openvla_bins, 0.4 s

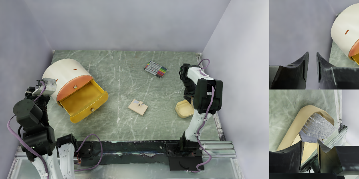R 367 74 1013, 48 59 65, 78 4 -62, 31. L -419 10 658, -44 -73 53, 69 11 72, 19. Camera 948, 4 -52 -85

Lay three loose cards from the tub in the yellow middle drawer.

127 133 128 123 84 86 51 128 128 128 128 128 128 57
